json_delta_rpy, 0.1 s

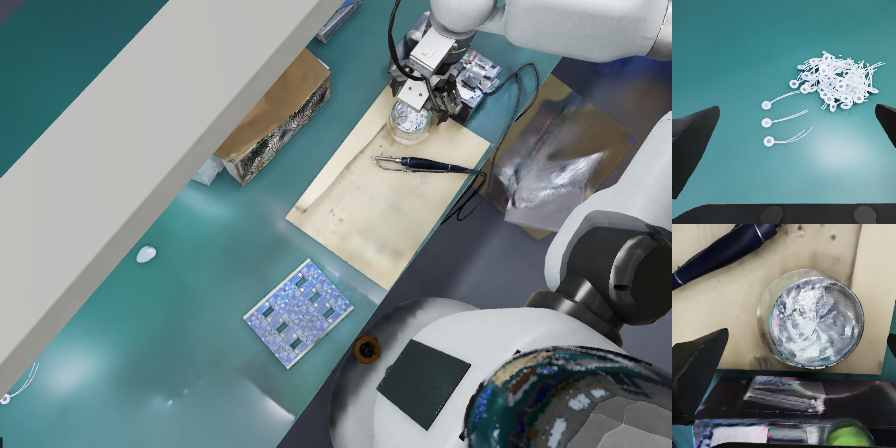R 340 -404 89, -1 16 -99, 100 3 0, 98. L 541 461 226, 76 -29 -58, -36 -93 -2, 98. Camera 192 42 1032, 14 -18 -97, -80 -61 0

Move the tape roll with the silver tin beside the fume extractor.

{"right": {"position": {"x": 0.1, "y": -2.8, "z": -0.2}, "rotation": {"roll": 0.1, "pitch": 0.0, "yaw": -0.3}, "grip": 1.00}}
